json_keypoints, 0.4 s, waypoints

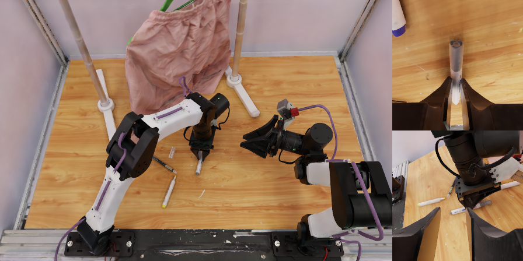R 264 -133 173, 30 95 5, 89 -26 -37, 34. L 289 1 14, -1 -4 -100, -23 -97 4, 12. Camera -171 -9 979, 50 3 -86, 0 -100 -3
{"right": {"points": [227.5, -247.0, 167.8, 239.7, -125.6, 183.3, 287.8, -139.9, 163.4]}, "left": {"points": [289.6, 5.6, 134.2, 285.0, -14.9, 15.0, 292.4, 16.0, 13.6]}}

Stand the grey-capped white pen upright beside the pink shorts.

{"right": {"points": [234.7, -247.2, 170.4, 261.1, -127.3, 178.9, 306.5, -148.1, 157.8]}, "left": {"points": [276.3, 6.7, 158.5, 285.8, -9.0, 39.5, 291.5, 10.1, 39.1]}}
